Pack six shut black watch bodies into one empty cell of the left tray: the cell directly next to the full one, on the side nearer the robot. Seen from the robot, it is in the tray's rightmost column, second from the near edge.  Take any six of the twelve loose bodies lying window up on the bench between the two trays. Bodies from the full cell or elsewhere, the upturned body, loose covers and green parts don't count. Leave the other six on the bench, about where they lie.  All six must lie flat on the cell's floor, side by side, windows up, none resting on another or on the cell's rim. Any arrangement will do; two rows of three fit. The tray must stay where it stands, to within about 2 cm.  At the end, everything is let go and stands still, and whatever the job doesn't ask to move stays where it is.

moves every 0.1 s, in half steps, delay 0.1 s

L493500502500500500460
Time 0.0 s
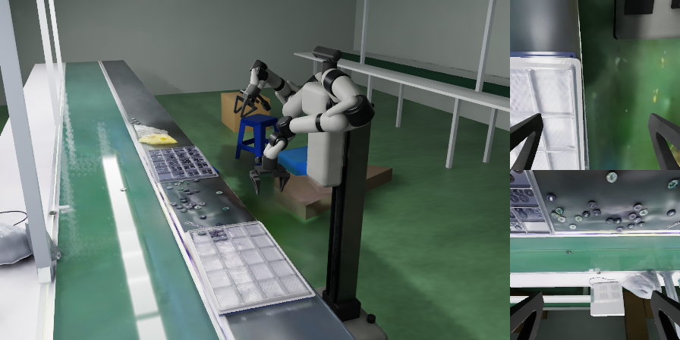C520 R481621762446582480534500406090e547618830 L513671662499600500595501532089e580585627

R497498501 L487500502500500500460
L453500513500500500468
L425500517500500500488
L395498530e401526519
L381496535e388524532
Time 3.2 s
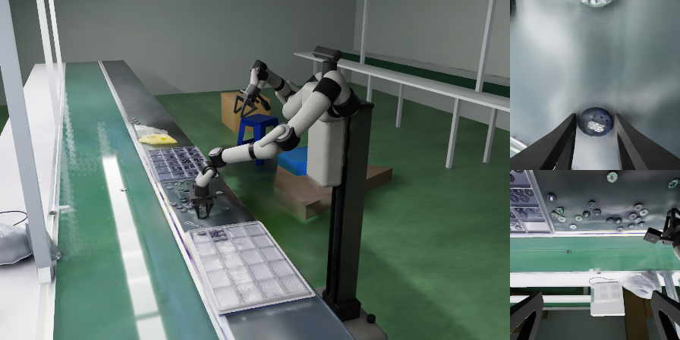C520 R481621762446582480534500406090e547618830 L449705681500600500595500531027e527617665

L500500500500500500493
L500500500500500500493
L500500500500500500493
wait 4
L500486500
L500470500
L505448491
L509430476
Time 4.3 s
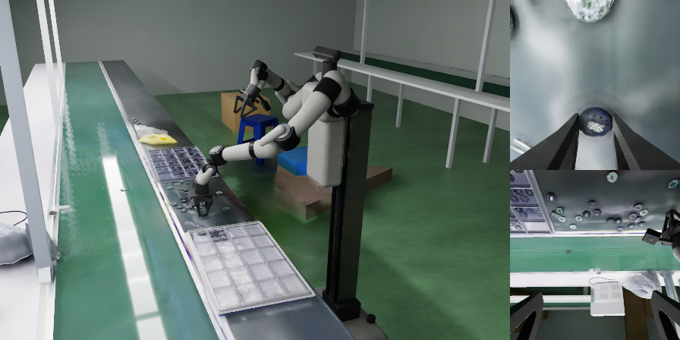C520 R481621762446582480534500406089e547618830 L449701683500600501596500529027e529615662

L523438449
L538454431
L558480404
L570496391497494497490
L571502388
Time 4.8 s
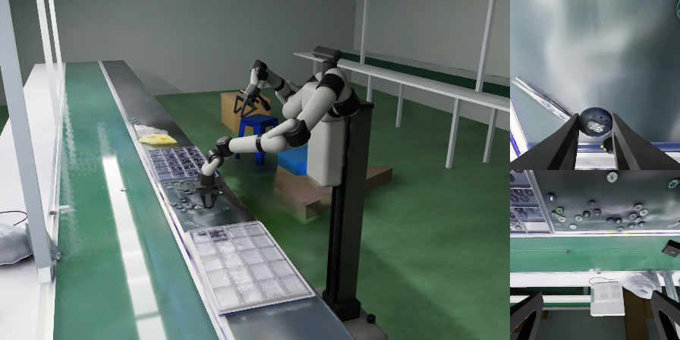C520 R481621762446582480534500406089e547618830 L459691668500600501595500530027e538608647

L569500393498498499504
L569500398
L572500396501498498490
L568504401
L565510409498496499504
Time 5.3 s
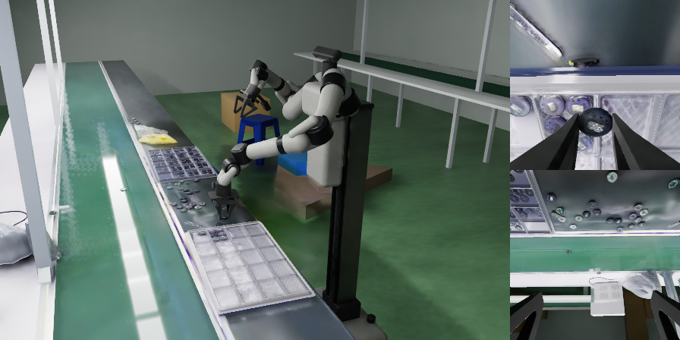C520 R481621762446582480534500406089e547618830 L475691643500600500595500530027e554602634

L547512436
L532512459501498498490
L515514482
L505512493502498501504
L502510494
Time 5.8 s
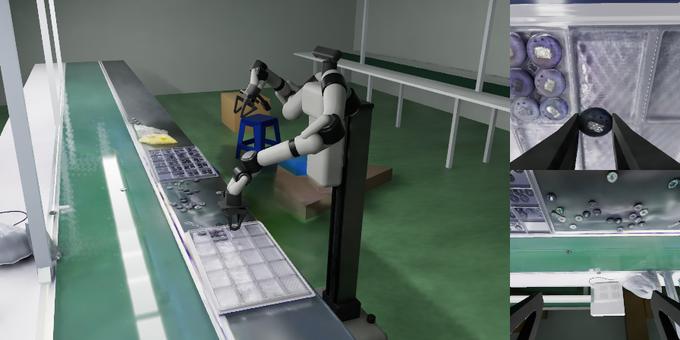C520 R481621762446582480534500406089e547618830 L482694634500600500595500531027e560601631

L501506496500500500490
L499502496
L501500498500500500504
hold
L499500497500500500490
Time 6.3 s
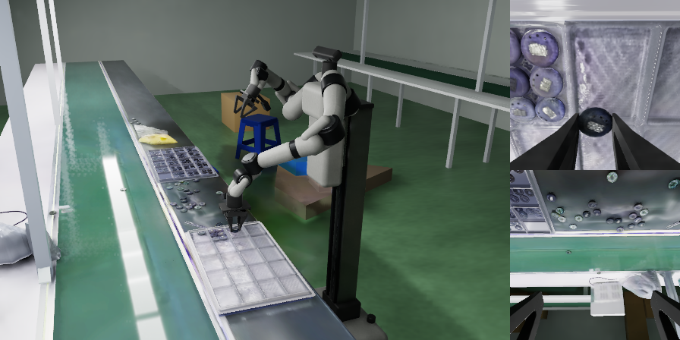C520 R481621762446582480534500406089e547618830 L482695634500600500595500531027e561601631

L499506496
L498510493500500500504
L499512497
L499512504500500500490
L497506503
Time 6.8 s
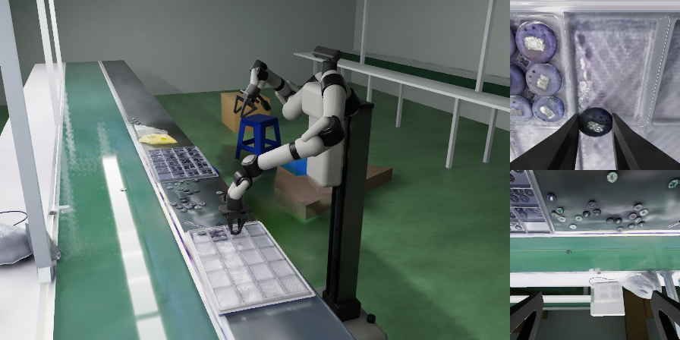C520 R481621762446582480534500406089e547618830 L482697633500600500595500531027e560602631

L497502503500500500504
hold
L498500499500500500490
hold
L499500502500500500504
